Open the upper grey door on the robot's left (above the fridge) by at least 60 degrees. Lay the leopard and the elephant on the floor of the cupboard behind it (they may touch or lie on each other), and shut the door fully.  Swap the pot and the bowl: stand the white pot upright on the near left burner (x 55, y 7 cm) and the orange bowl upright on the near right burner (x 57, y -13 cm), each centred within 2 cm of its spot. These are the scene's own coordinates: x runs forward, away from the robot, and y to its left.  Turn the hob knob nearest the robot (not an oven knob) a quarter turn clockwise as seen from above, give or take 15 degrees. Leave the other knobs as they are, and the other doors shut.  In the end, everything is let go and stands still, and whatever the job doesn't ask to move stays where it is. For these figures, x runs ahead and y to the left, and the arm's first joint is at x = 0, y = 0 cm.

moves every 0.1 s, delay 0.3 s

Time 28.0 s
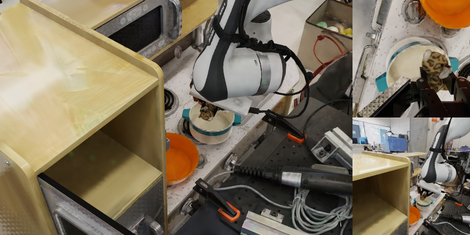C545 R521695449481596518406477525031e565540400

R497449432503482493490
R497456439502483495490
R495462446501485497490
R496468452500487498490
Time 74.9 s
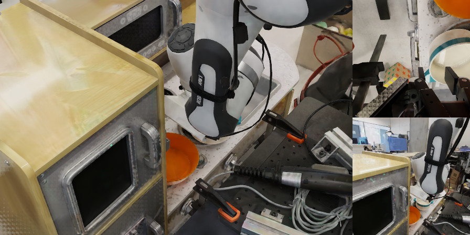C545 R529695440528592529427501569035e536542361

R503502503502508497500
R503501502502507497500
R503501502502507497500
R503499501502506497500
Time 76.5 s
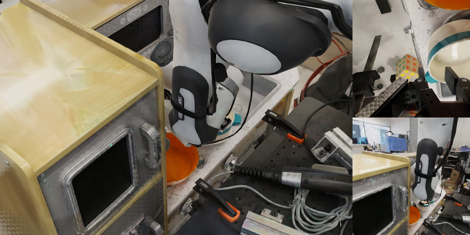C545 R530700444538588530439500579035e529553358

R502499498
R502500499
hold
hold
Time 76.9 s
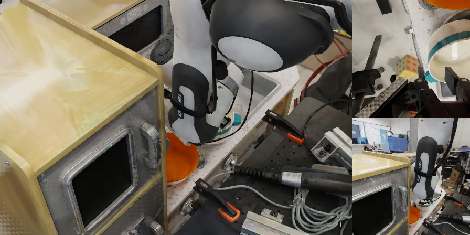C545 R530699444538588529438500579035e530552358

hold
hold
R498501500
R498501500
R498501500
R498501500
R498502500
R498501500
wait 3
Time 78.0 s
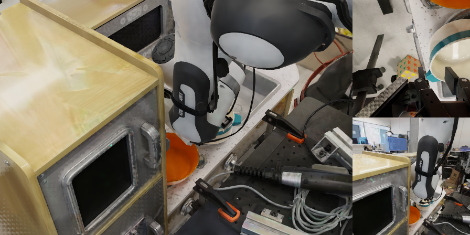C545 R530699443538588529438501579035e530552359

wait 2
R503509504
R507517507
R510524510
R512527513
R511527513
R509524512502499498500
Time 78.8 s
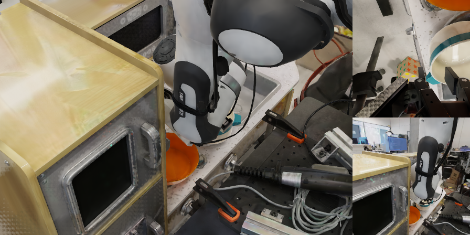C545 R530701443537589528439500579035e530552360

R506520509502499498500
R504517508
R504516507
R504515507
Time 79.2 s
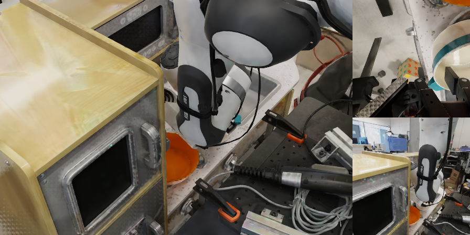C545 R533706446537589528439500579035e529556364

R505515507
R506516508
R505513507
R504511506
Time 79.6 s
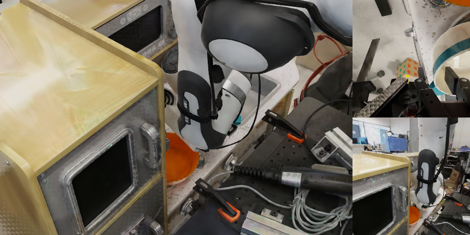C545 R534709446537589528439500579035e528559365

R503509504
R502507503
R502507503
R502506503501499499465
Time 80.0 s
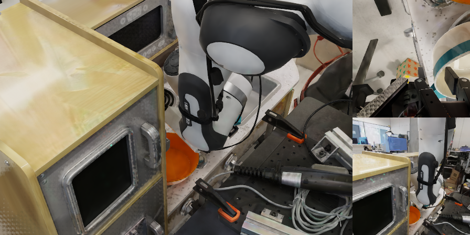C545 R535711447537589528439500579035e528561366

R502504503501499499465
R501502502501499499469
R500500501500500499478
R500498500500500499488
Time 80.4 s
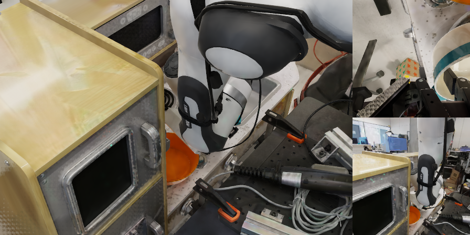C545 R535713448537588529439500579027e528562366

R500497499500500499495
R501497499500500499495
R501497499500500499495
R502497500
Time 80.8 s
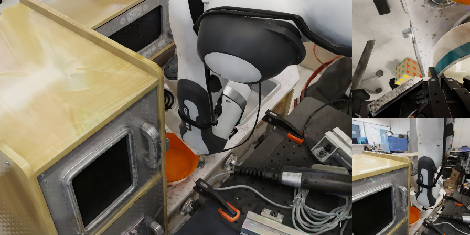C545 R535714448537588529438500579006e527564366

R503497500
R503498500
R503499500
R502499499
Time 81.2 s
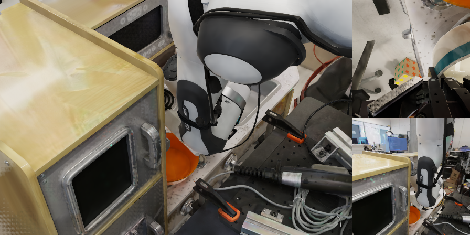C545 R535713448537588529438500578006e527564366

hold
hold
hold
R499489501500499500495
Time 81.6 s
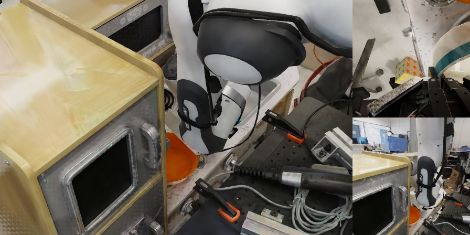C545 R535713448538588529438501579006e527563366

R498478502500498500495
R493476510500491500495
R487477515499484501495
R483483520499479501495
R481489524500475501495
R481495527500474501495
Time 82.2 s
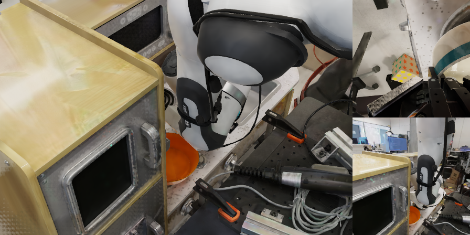C545 R535709451538587532434501576006e527562365

R480498528500473501495
R479500531500473501495
R478502533500473502495
R475504535501473502495
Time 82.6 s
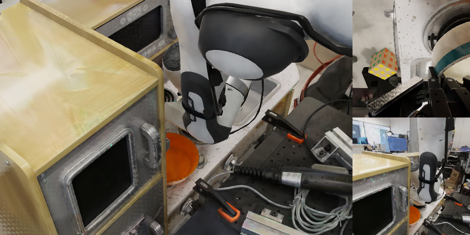C545 R529705458530587540419501558006e528561366

R474505536501473502495
R472506536501472501495
R470507536500472501495
R468508536500472502495
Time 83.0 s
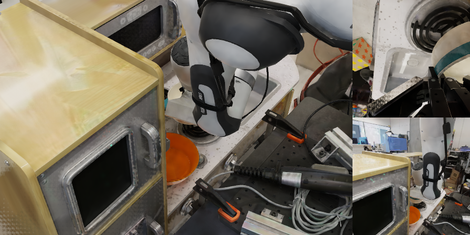C545 R524704466519587546406502535006e529562371

R467508535500472503495
R466508536500472503495
R466508535500472503495
R465508535500473503495
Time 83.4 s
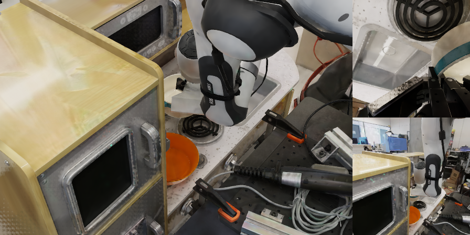C545 R518704477507586551400503509006e532565379

R467508532500475503495
R472507525499480504495
R475511520499483504495
R477513515500486504495
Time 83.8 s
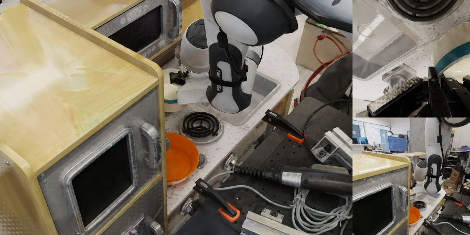C545 R511704487494586551402504483006e537568390

R479515512500488504495
R481515509500489504495
R483513506499492504495
R487512504499494505495
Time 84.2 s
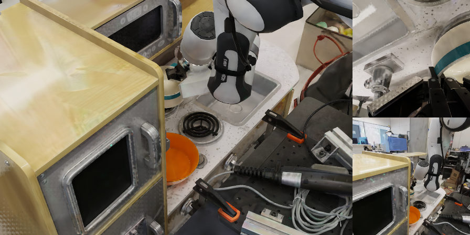C545 R507706494487586549405504468006e543571399

R489511503500496504495
R491512502500497504495
R491513500500497504495
R491512500500497504495
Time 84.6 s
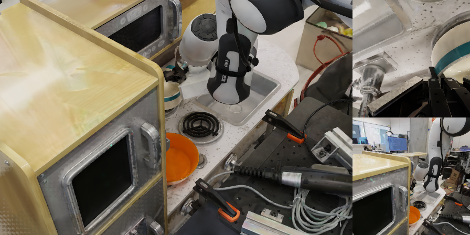C545 R504709495484586548407504462006e545574402

R492509500499498504495
R492506501499498504495
R493504501499498505495
R493503501500498504495
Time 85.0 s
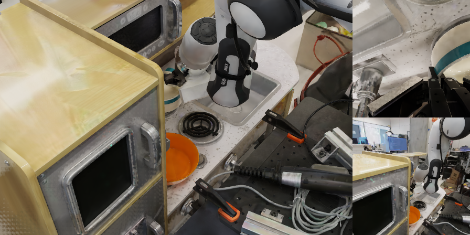C545 R504712495484586548408504461006e545577403

R494503500500498504495
R493503499499498504495
R495503499499499504495
R497502500
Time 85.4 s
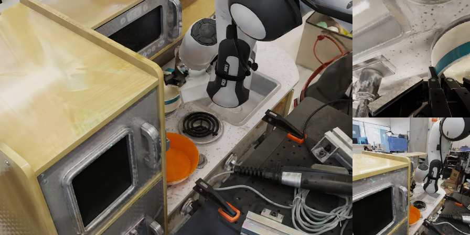C545 R503712496483586548408503461006e546578404

hold
hold
R498500499
R498499498
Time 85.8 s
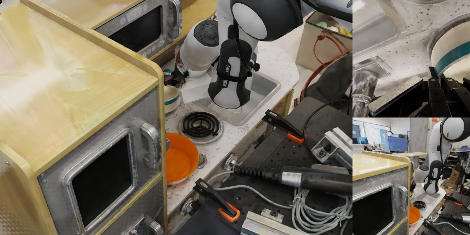C545 R502713496480586547408500460006e547579405

hold
hold
hold
hold
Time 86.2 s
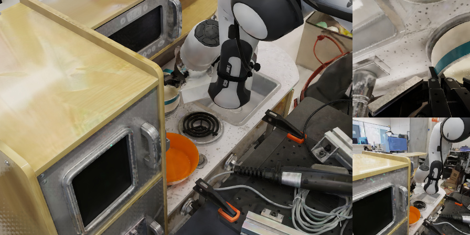C545 R502713496479586547409500459006e547579405

R501500500500501499533
R501500500500500499533
R501500500500500499531
R502500500500500499522
R502500500500500499513
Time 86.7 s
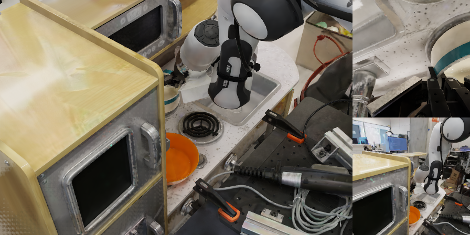C545 R502713496479586547408499460012e547579405

hold
hold
hold
hold
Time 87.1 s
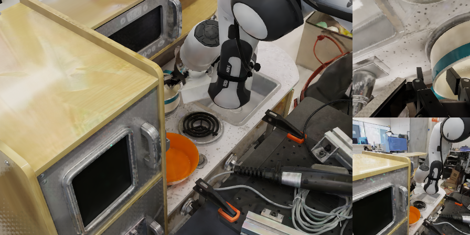C545 R502713496479586547409499460039e547579405

hold
hold
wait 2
R501487496
R503474492
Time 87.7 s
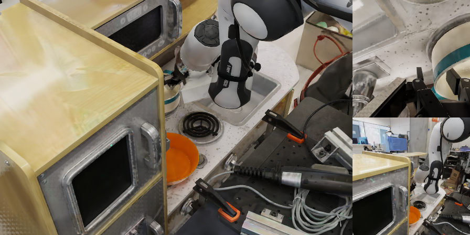C545 R502713496479586547409500460039e547578405

R507460478499501496500
R512449464498501492500
R515453451496501487500
R516461444495501484500
R517469442494501483500
R518474443494501482500
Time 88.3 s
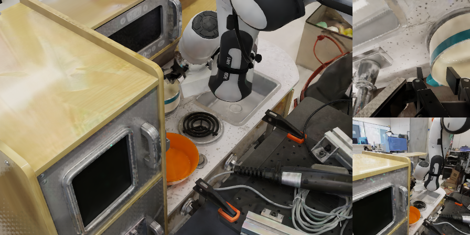C545 R503704493483586548409504459039e545570401

R519476445494500482500
R519477448494500482500
R517477449493499482500
R515477448493498482500
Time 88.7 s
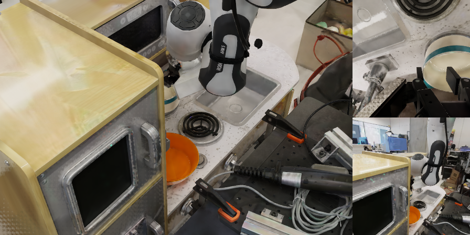C545 R505696478500590544410519460039e542555390

R513477449492498483500
R511484448486496487500
R510491447480494491500
R508501455474493498500
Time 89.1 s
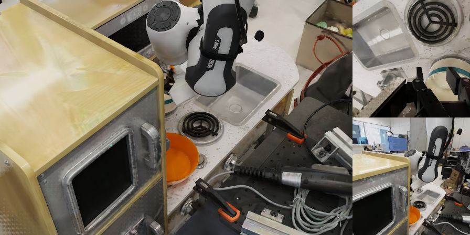C545 R510690465518590540415535461039e542545382

R506507466471493504500
R503512478471494509500
R501515485471494512500
R497518489472495514500
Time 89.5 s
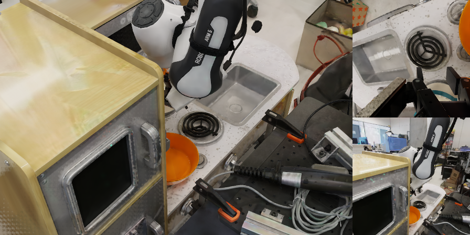C545 R512689450526593526420536452039e547539382

R492519491473495515500
R488522495474495516500
R485524497476495516500
R484522500482497514500
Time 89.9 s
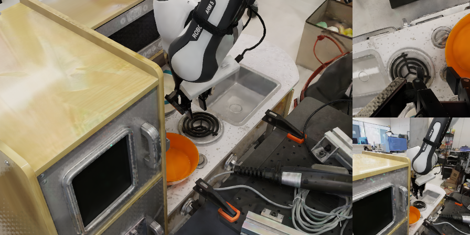C545 R515693445517598500420514442039e558539394

R483521501484497513500
R483518500486498512500
R482515500487498512500
R483514502488499512500
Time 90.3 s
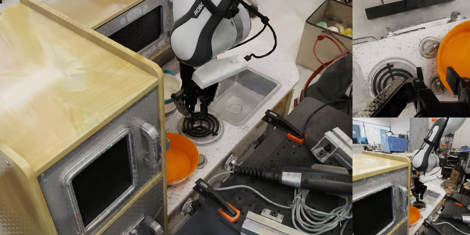C545 R515697443507598479421492439039e567544405

R485510504491499510500
R486510504491499510500
R486510503490499510500
R486508503491500509500
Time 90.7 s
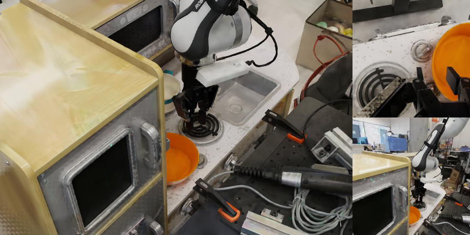C545 R514701442501595468423480439039e571549411

R486507505494500508500
R487505505496501507500
R487503504497501506500
R487501504498501506500
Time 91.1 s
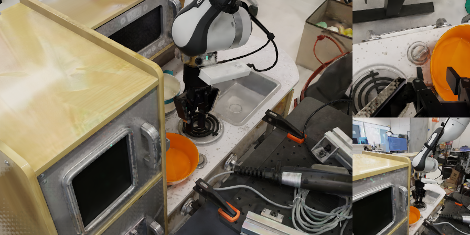C545 R514703441497592461425472440039e573553414

R488501504498501506500
R491501504499500505500
R495502503499500503500
R498502502
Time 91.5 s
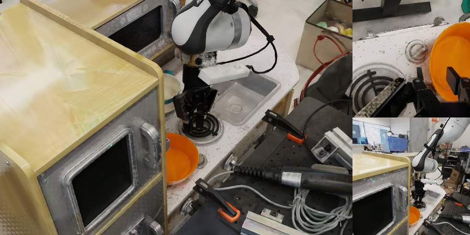C545 R512704442495591460426470440039e574555415

hold
hold
hold
hold
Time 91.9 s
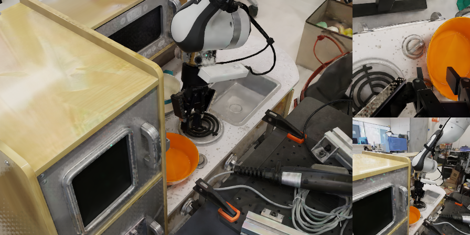C545 R511704443492591459427466441039e574556416

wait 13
R501508497
R501516495
R500524492
R499528490
R497530492
R496528495
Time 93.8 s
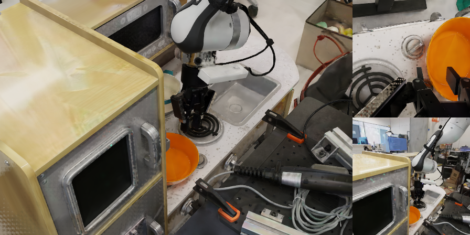C545 R511705442492590458427466441039e574557417

R495524499
R495521501
R494519502503501501500
R494519502503501501500
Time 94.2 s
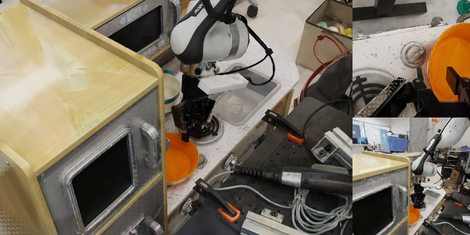C545 R511711438493590457427466441039e573560417

R494519501
R495519501
R495517502
R495515503
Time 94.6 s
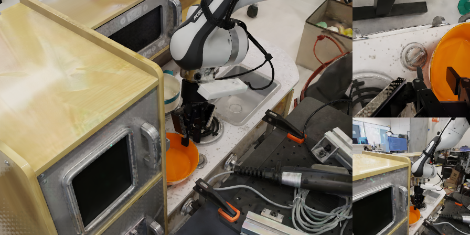C545 R511713437493590457427466441039e572562417

R495512504
R495511504
R496510503502501501462
R498507502501501500462
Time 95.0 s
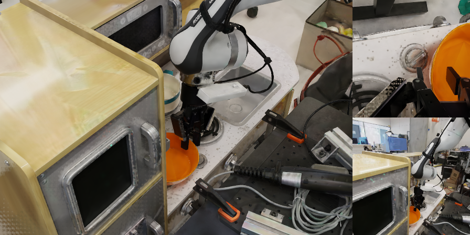C545 R511715437493590457427466441039e571563418

R499504501500500500465
R500501501500500500474
R500499501500500500484
R501498500500500500493
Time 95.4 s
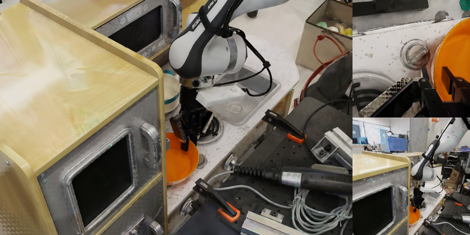C545 R510718437492591459427466441021e571565418

R501498500
R501498500
R501498499
R501498499
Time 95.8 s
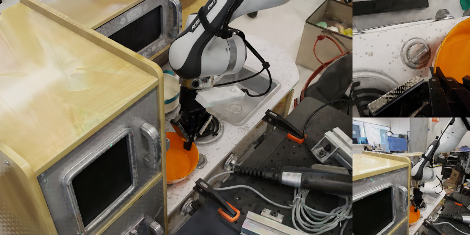C545 R510718438492591459427466441005e571566418

R501498499
R501498499
R501498499
R501498499
R501498499
R501498499
R501498499
R500498499
R500498498
R500498498
R500498498
R501498499
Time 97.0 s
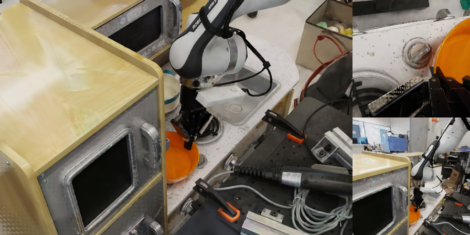C545 R510718438492591459426467441005e571566418

R501498499
hold
hold
hold
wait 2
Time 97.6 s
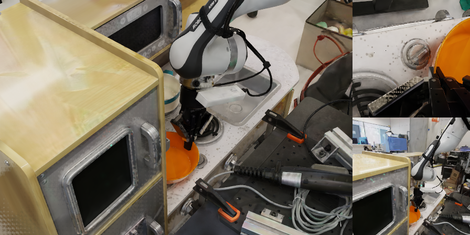C545 R510718438492591459426466441005e571565418

hold
R500491500
R500481500
R505473509
R511468517
R518474528
R523483535
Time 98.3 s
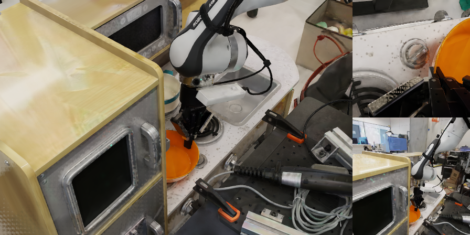C545 R510716438491591459427466441005e572563418

R525493537
R526500540
R525504542
R522506542
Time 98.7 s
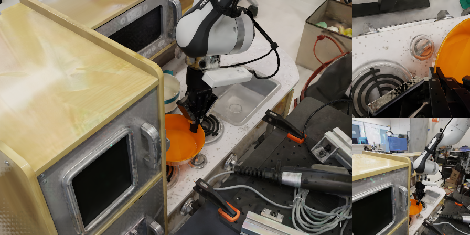C545 R515708446491591459425467442005e576558418

R520508543
R520511544
R520513543
R518517541
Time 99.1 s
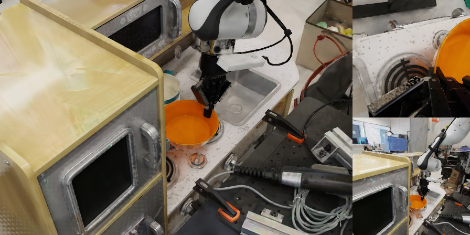C545 R524705457492591460425468443005e580559419

R515520537
R512521531
R507520523499498501496
R502522516
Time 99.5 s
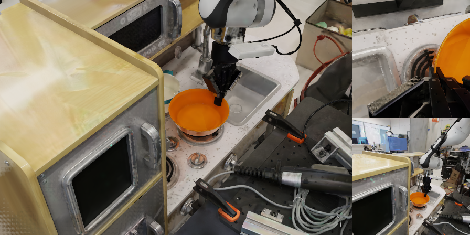C545 R531706468492591459424468443004e583563422

R499523510
R497524507500497501497
R498523506500496501497
R498521506500496501497
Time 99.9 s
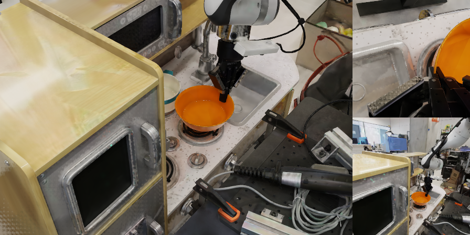C545 R535709474491591459424468444004e584568423

R497520506500497501497
R497520506500497501497
R497520506500497501497
R497518505500496501497
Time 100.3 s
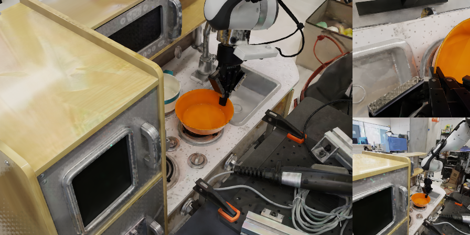C545 R535712474491591459424467444004e584571424

R497515505501496501497
R498512505501496500497
R498511505501497500497
R498510505501497500497
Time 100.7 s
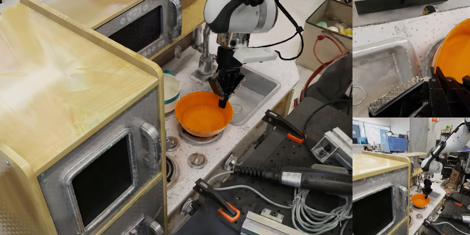C545 R535715474491591459424467444004e584574424

R498510505501497500497
R498510504
R498507503
R499504501
